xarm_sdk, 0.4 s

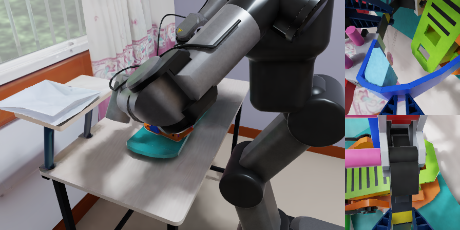R 352 -101 86, -1 66 -75, 89 -34 -31, 19. L 395 29 128, 22 -83 -50, -12 49 -86, 8. Camera -64 816 601, 35 -79 -50, -91 -41 0
right.set_servo_cartesian([351.5, -101.0, 86.4, -157.7, -35.5, 55.6])
right.set_gripper_position(162)
left.set_servo_cartesian([395.1, 29.2, 128.3, -120.2, 0.5, -165.3])
left.set_gripper_position(66)

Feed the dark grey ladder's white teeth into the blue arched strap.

right.set_servo_cartesian([356.4, -93.8, 92.7, -157.8, -35.7, 55.7])
right.set_gripper_position(107)
left.set_servo_cartesian([395.0, 29.0, 128.3, -120.1, 0.4, -165.3])
left.set_gripper_position(60)
